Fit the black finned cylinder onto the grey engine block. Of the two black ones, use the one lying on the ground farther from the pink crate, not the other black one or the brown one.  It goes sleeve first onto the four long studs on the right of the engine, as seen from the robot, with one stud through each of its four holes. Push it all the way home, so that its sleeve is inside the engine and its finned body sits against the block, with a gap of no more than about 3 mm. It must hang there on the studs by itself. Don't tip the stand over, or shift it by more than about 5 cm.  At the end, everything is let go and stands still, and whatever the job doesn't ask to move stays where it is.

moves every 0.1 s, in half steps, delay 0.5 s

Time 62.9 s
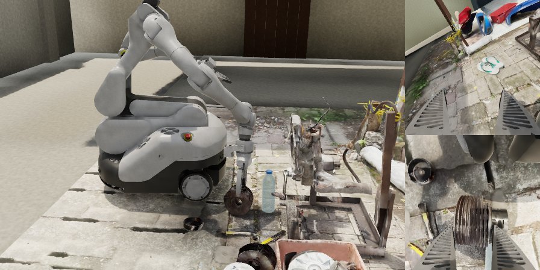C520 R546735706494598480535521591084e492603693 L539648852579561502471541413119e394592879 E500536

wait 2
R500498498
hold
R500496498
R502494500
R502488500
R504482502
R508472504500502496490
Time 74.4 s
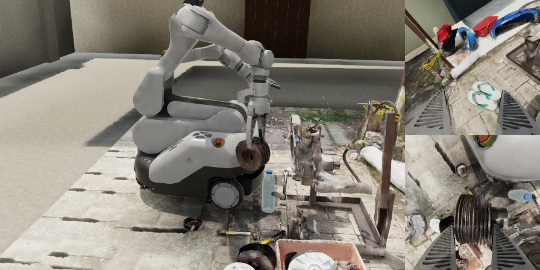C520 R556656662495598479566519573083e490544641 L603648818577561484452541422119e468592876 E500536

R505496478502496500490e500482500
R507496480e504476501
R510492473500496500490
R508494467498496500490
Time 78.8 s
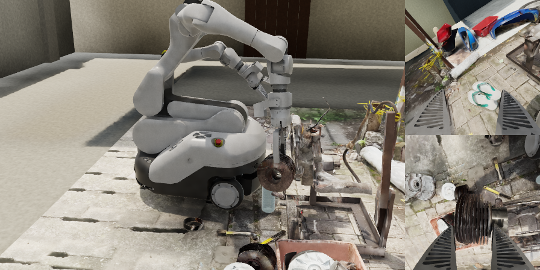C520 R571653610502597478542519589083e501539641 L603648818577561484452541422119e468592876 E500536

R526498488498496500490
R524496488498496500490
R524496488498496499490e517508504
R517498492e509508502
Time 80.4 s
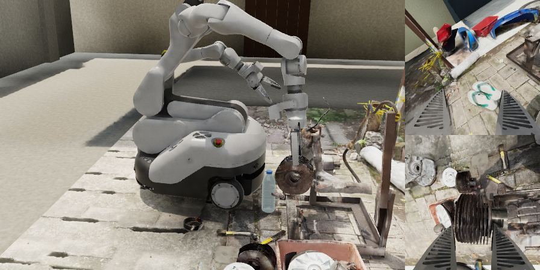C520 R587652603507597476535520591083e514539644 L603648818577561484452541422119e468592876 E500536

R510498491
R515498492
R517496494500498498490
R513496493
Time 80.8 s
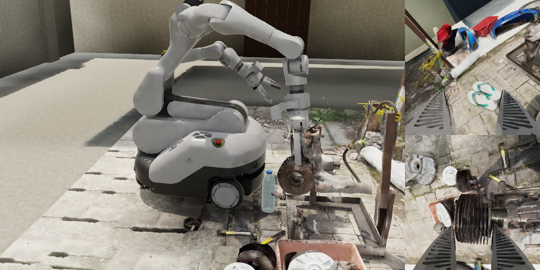C520 R588652603507597476534521592083e516539645 L603648818577561484452541422119e468592876 E500536

R511496493
R511496493498498499490
R511496493
R511498493
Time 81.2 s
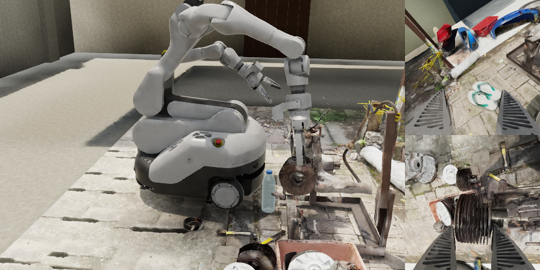C520 R590652602507597475534521592083e517539645 L603648818577561484452541422119e468592876 E500536

R513496495
R509496494
R507496494
R505498495
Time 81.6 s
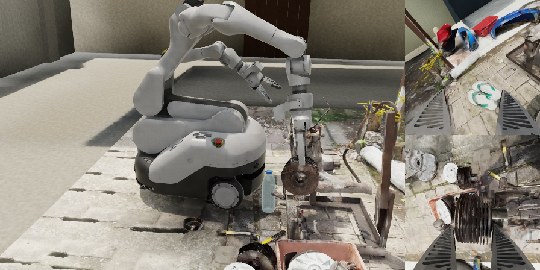C520 R591652602508597475533521592082e518539646 L603648818577561484452541422119e468592876 E500536

R505498495
R505496495
R505496497
R504498499
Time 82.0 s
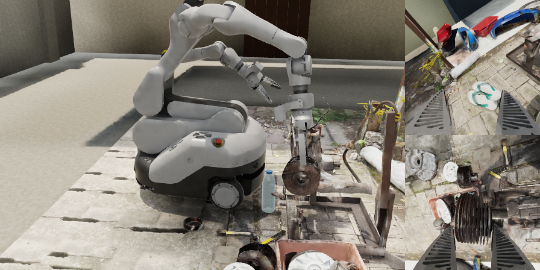C520 R592652601508596475532521592082e519539646 L603648818577561484452541422119e468592876 E500536

R504498499
hold
hold
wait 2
B501502505
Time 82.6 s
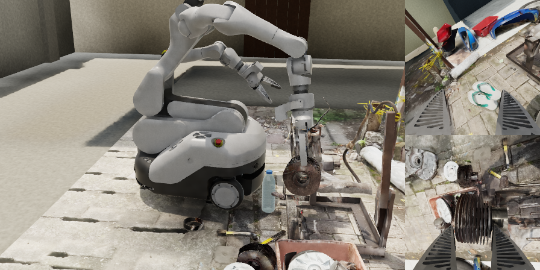C520 R592652601509596475532521592082e520540646 L603648818577561484452541422119e468592876 E500536

B501502511
B501502516
B501502518
B501502514
B501502509
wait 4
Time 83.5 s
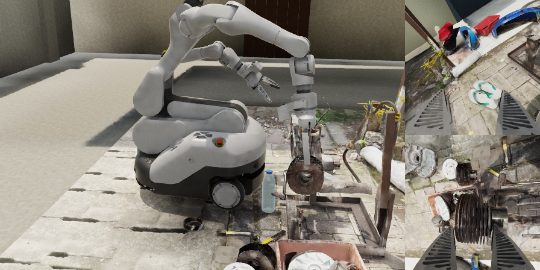C520 R596652603509596475530522593082e522540646 L602648820578561486454541421119e466592875 E500536

R498500502500498500490
R497502505500496498490
R495502513500492498490
R495500515499490496490
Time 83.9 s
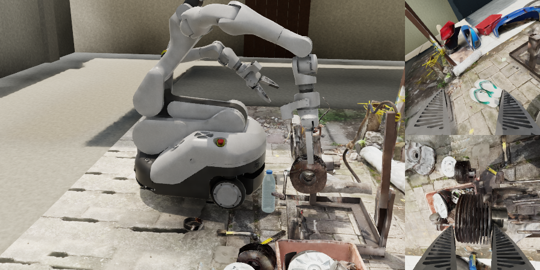C520 R599652605510596475529522593082e524540647 L601648822578561487455541421119e464592875 E500536

R498498511499494496490
R504496511500496498490
R504496511
R505498515500496498490
R505498513
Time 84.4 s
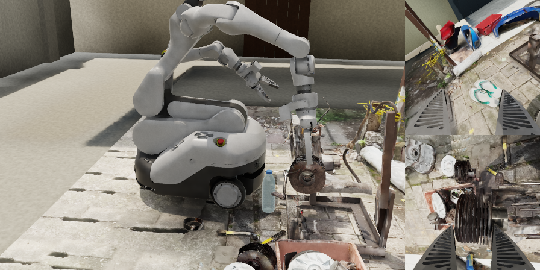C520 R598653607511596475525521594082e521539646 L601648822578561487455541421119e464592875 E500536

R505496513500496498490
R504496509
R504496511
R506496509500498500490
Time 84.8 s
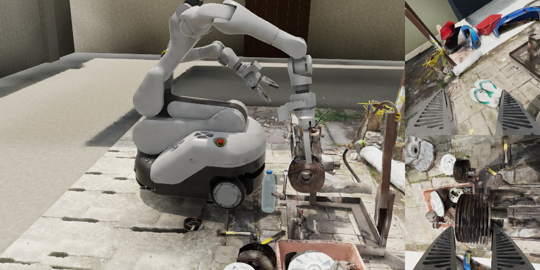C520 R598653609513596475523522595082e519539645 L601648822578561487455541421119e464592875 E500536

R507498513
R504498511
R502498512
R505498513502498500490
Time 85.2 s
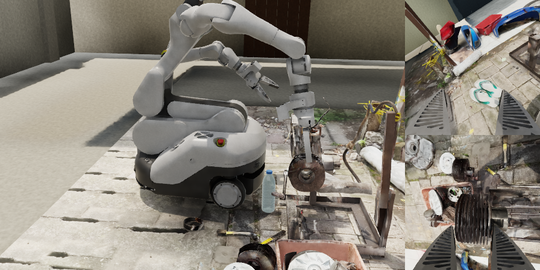C520 R598653611514596475521522595082e518538645 L601648822578561487455541421119e464592875 E500536

R507498515
R507496513500496500490
R504498511
R504498511
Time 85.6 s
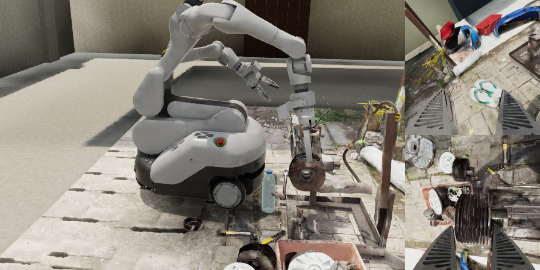C520 R598653612513596475520522595082e519538645 L601648822578561487455541421119e464592875 E500536

R506496509
R507496515502498498490
R507496513
R506496507
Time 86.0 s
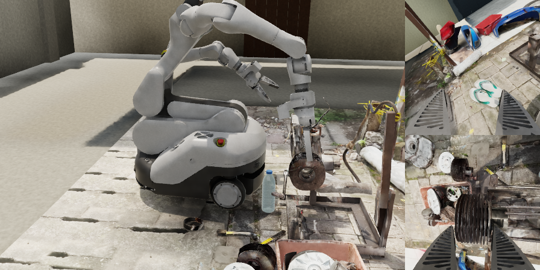C520 R599653614514596476519522596082e519538645 L601648822578561487455541421119e464592875 E500536

R504496501
R504496501
R504496501
R504496501
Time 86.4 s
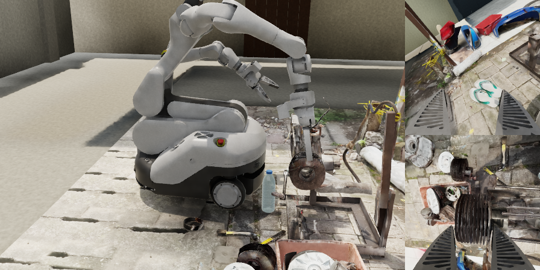C520 R599653615514596476518522596082e519538645 L601648822578561487455541421119e464592875 E500536

R504496501
R502496502
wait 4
R502498500
R502498502
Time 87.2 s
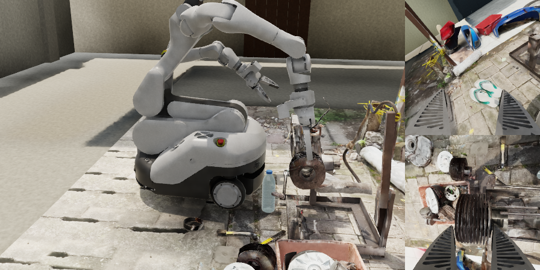C520 R600653616514596476518521596082e518538645 L601648822578561487455541421119e464592875 E500536

R503498504500500498490
R501500504
R502500508
R500500508
R500500510
R500500512
R502500510
